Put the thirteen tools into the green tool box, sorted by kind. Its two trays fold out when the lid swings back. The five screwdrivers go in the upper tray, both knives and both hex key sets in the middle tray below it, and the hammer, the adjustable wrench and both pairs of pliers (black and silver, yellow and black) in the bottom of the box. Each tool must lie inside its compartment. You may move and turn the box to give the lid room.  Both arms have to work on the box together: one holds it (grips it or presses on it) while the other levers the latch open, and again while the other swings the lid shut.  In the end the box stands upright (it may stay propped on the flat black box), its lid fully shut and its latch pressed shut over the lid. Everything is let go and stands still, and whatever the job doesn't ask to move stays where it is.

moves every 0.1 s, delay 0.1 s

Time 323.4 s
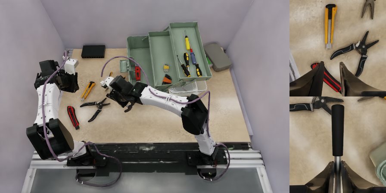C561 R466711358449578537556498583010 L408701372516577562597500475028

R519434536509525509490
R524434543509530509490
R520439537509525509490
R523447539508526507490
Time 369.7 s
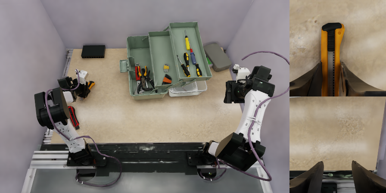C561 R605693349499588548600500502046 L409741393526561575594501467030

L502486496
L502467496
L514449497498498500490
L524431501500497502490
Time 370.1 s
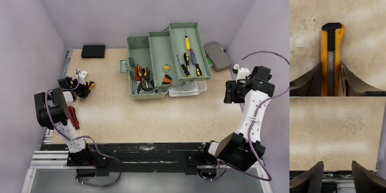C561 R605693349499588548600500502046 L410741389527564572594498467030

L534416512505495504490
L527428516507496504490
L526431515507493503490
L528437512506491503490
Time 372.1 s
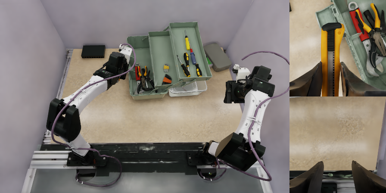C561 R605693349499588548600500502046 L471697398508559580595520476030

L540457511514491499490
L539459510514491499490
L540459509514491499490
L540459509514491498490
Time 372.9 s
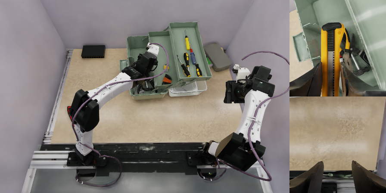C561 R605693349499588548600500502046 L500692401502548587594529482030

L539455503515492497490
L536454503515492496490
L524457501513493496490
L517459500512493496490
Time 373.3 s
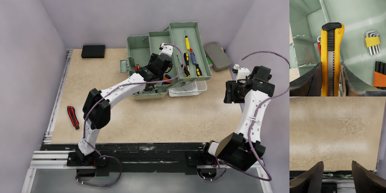C561 R605693349499588548600500502046 L514689402501541591594531484030

L512459500511493496490
L513457501511493496490
L513459499510494496490
L510462497509495497490
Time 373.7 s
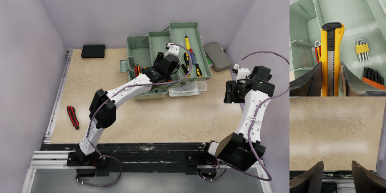C561 R605693349499588548600500502046 L520686403500537593594532488030

L506465497508495497490
L504465498508496497490
L503464498508496497490
L504464498508496497490
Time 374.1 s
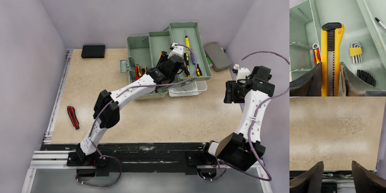C561 R605693349499588548600500502046 L523686403499535594594533489030

L505464498508496497490
L503465498508496496490
L499467497507496497490
L496468497506496497490
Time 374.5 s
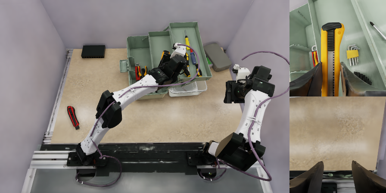C561 R605693349499588548600500502046 L525685403499533594594533490030

L496468498506496496490
L496468498506496496490
L496468498506496496490
L497470498506497496490
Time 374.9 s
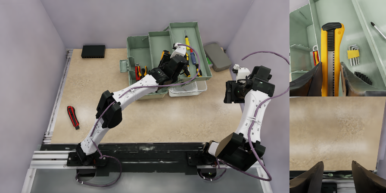C561 R605693349499588548600500502046 L525682403497531595594533492030

L497478498504498497490
L497487498
L498489499
L498490499
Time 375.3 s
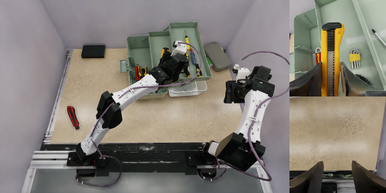C561 R605693349499588548600500502046 L524679402496529596594532495030

L499490499
L499490499
L499491499
L499491499
L499493499
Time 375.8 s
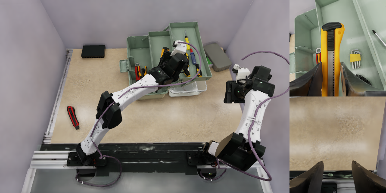C561 R605693349499588548600500502046 L524678402496528596595532495030

L500496500
hold
L502504501
L502505501
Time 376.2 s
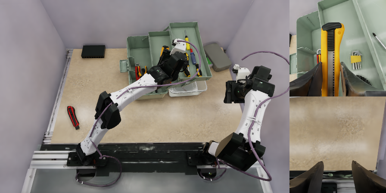C561 R605693349499588548600500502046 L524676402496528596595530495030

L502504501
L502504501
L502504501
L502504501
L502504501
L502504501
L501519502
L500534504
L500535504
L497543504
L496538505
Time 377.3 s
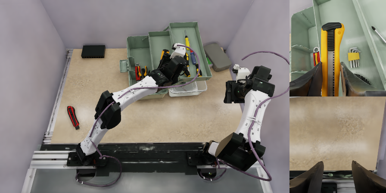C561 R605693349499588548600500502046 L525684402497529596595531494030

L496531505
L495534504
L494531506
L494532506
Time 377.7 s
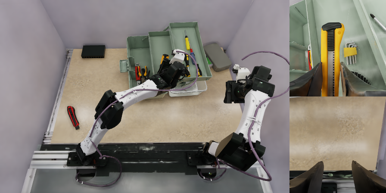C561 R605693349499588548600500502046 L526693403498528596595530493030

L492532505
L494522505500500502515
L494517504499500502515
L494516503498500503514
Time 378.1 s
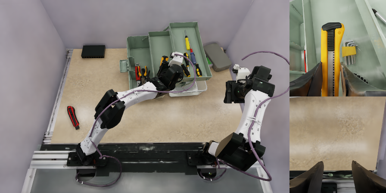C561 R605693349499588548600500502046 L525696404499526597596528494042

L493518501497499504500
L492500499497499504500
L493480497497499504500
L493461495497499504500
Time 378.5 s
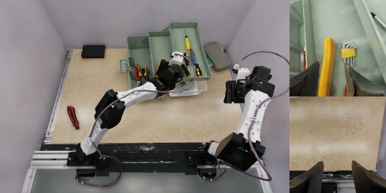C561 R605693349499588548600500502046 L525695404498526597596528494044

L493445493497499504500
L478455488495496503500
L464471481491494503500
L462492480490493503500
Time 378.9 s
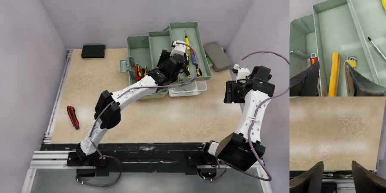C561 R605693349499588548600500502046 L524676403499525597597525495044

L456505480490491501507
L451515480490489500507
L445525479489488500505
L452525485490489501500
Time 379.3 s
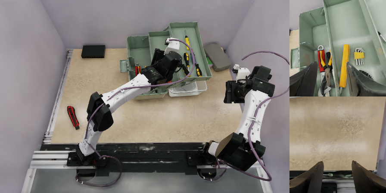C561 R605693349499588548600500502046 L515674397495531595598522498050

L452525485491489500500
L452526484492490499500
L447532480491490500500
L456526484493491500500
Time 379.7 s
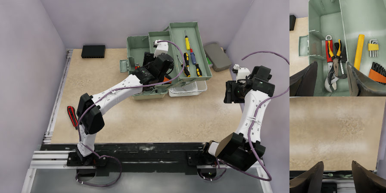C561 R605693349499588548600500502046 L503677392489537592598519504050

L457524485493491499506
L457527483493492499506
L451535480491492500505
L458531483492493500500
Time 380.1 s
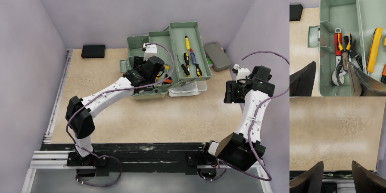C561 R605693349499588548600500502046 L492680388484540590598516510056

L460528484493493499500
L460530482492493499500
L454537479491493499500
L461532483492494499500
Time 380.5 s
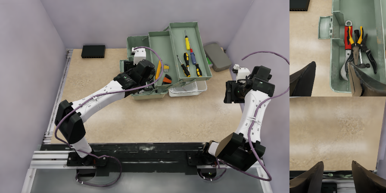C561 R605693349499588548600500502046 L482684385481543588598513515056

L461531483492494499505
L461531482493495499505
L455538479491494499500
L463533483492495500500
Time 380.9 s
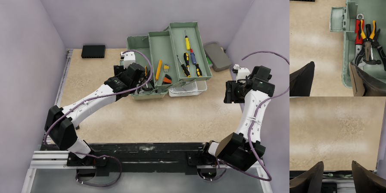C561 R605693349499588548600500502046 L470688380478547585597511520060

L465530484493495498500
L465532483493495498500
L457539478492494499500
L463533482493494499500
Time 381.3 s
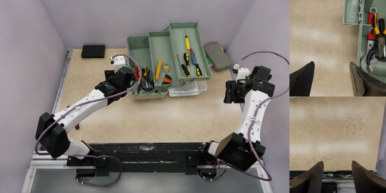C561 R605693349499588548600500502046 L460692376475550583597509524060

L465531483493495498500
L466533483493495498500
L458539479491495498500
L465535481492495500500
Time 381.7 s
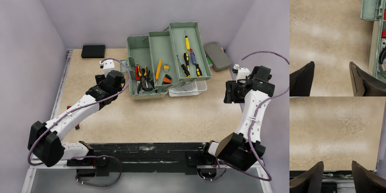C561 R605693349499588548600500502046 L449697372472553580595506529060

L467533481492496499500
L467534482492497499500
L460540478490496499500
L466535480491497500500
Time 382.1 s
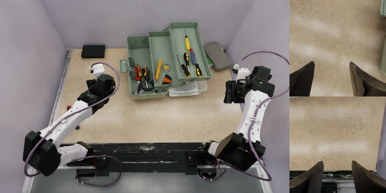C561 R605693349499588548600500502046 L439701368470555578594502535060

L469534480491498500500
L469535480491499500500
L461540477490498499500
L468536480490498500500
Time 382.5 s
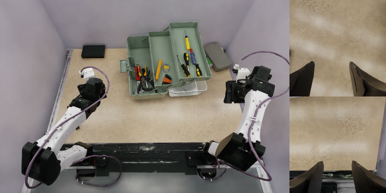C561 R605693349499588548600500502046 L428706364467558575592501540060

L471534481491499499500
L472535481490500498500
L465540477489499498500
L470535479490499498500
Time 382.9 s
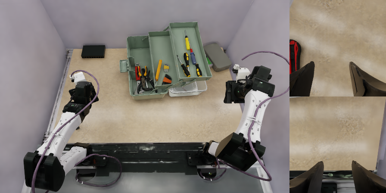C561 R605693349499588548600500502046 L417710360464561571589500545060

L474534480491500498500
L474535480491501497500
L470538477490500496500
L474535479490500497500
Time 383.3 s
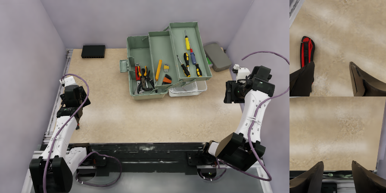C561 R605693349499588548600500502046 L406714356461563567587500550060

L482532482491502496500
L487530485492503496500
L488531484492502496500
L488531484491501496500
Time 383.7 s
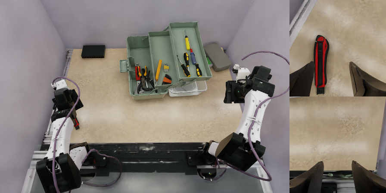C561 R605693349499588548600500502046 L398717353461565565586500552060

L493531485491502495500
L496529487492502495500
L498528487492502495500
L499528488493502496500
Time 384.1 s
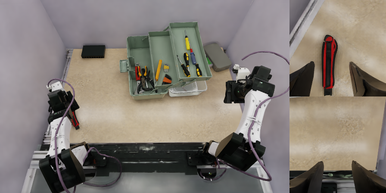C561 R605693349499588548600500502046 L394718352461566564585500552060

L499529487492501495500
L498529486492501495500
L500528487492501495500
L503526489493501495500
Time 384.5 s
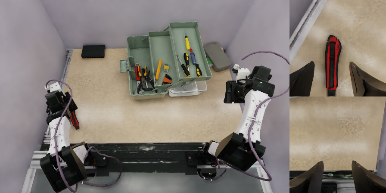C561 R605693349499588548600500502046 L392720350461567562585500553060

L506525490493502496500
L507524490494501496500
L507524490494501496500
L507524490494501495500
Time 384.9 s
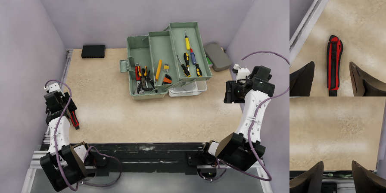C561 R605693349499588548600500502046 L392720350461567562585500553060

L506522490494501496500
L504514494496501497500
L502506496
hold
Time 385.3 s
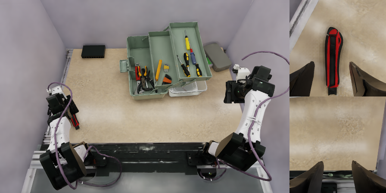C561 R605693349499588548600500502046 L393726348464572560586500552060

hold
hold
L499515498
L499529496499501500500
L499537497
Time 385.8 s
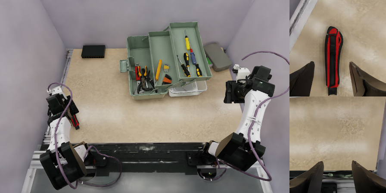C561 R605693349499588548600500502046 L394729347465573559586500552060

L498532501
L496520509505502502500
L493514513507501503500
L493509513507501503500
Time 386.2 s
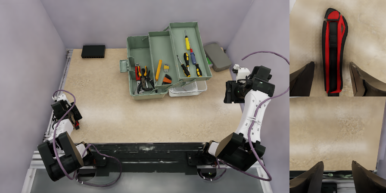C561 R605693349499588548600500502046 L394741344467576556586500551060

L494506512506501503500
L498504507503500502500
L500504502
L502505499
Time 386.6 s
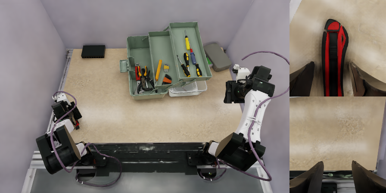C561 R605693349499588548600500502046 L392742348465571560586500551060

L502505497
L502505497499500499460
L502505496499499499460
L502505496498499499460
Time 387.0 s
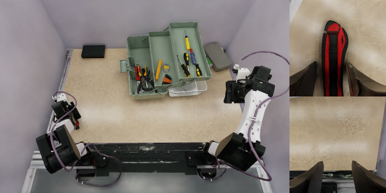C561 R605693349499588548600500502046 L392742348464571561586500550037

L502505496498500499464
L502505496498499499464
L502505496498499499464
L503484495
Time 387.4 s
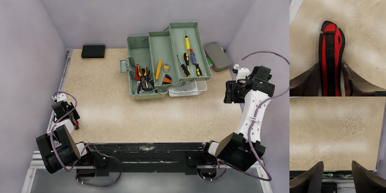C561 R605693349499588548600500502046 L392742348464570561586500550037

L505464495
L520446496
L530430504
L542426509
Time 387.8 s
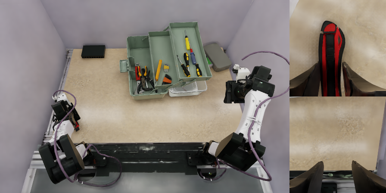C561 R605693349499588548600500502046 L398733346467573560588500548037

L548432504502497500490
L544448498500494499490
L538457496500492499490
L532462497502490500490
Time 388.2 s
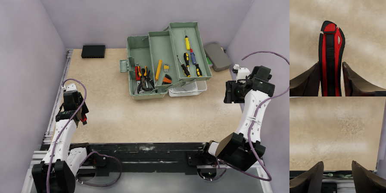C561 R605693349499588548600500502046 L415719348472575560591500542037

L520467500504490501490
L522470503506491501490
L525472505507490501490
L535472506507492501490
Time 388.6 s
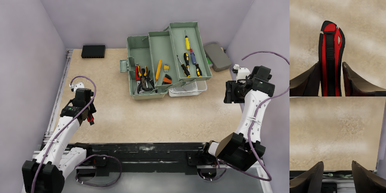C561 R605693349499588548600500502046 L425716346470577556590503544037

L529472509509493500490
L526476509509491499490
L527480508509490499490
L536482508509491499490
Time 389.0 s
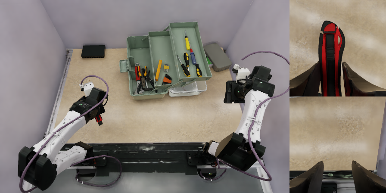C561 R605693349499588548600500502046 L436716345469577555589505544037

L531481510510493499490
L529484509510492498490
L530486509511491498490
L538489509510493498490
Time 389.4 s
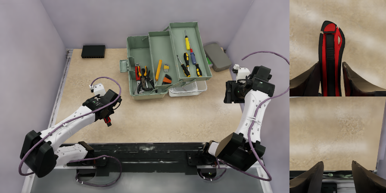C561 R605693349499588548600500502046 L446718345467577555589505545037

L533488509510494498490
L531490509510493497490
L533490509510493497490
L541494508510495498490
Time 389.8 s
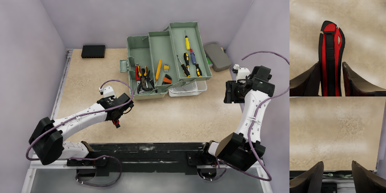C561 R605693349499588548600500502046 L457721344466577555588505547037

L534492509509496498490
L533493508509495497490
L535491508510495496490
L542493507510496497490
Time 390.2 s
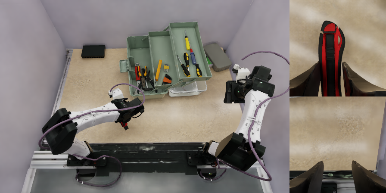C561 R605693349499588548600500502046 L467726343466576555588505548037

L537493506509497497490
L531491505508496498490
L525487506508496498490
L525485506508497498490
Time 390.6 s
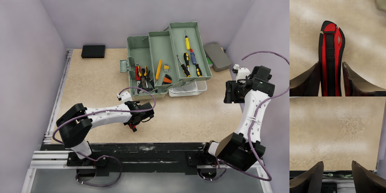C561 R605693349499588548600500502046 L478730342466576555587504549037

L522486506508498498490
L518486506507498499490
L515485506507498499490
L514484507507498499490
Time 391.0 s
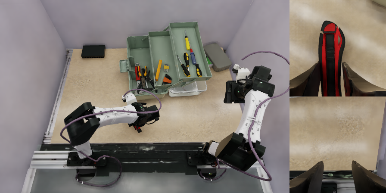C561 R605693349499588548600500502046 L483731341466576555587503550037

L513483506507499499490
L513483507507499500490
L514484507507499500490
L512484507506499500490
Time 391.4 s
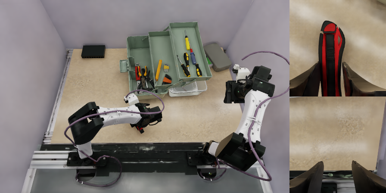C561 R605693349499588548600500502046 L486732340466576555586502550037

L508483507506500500490
L505481508506500500490
L504481508506500500490
L505481508507500499490
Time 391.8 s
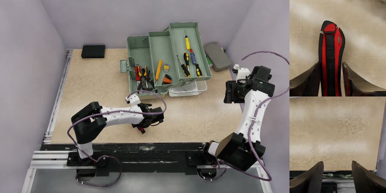C561 R605693349499588548600500502046 L486733340465576555586503551037

L505481508507500499490
L505482508506500499490
L502486506504500499490
L500491504
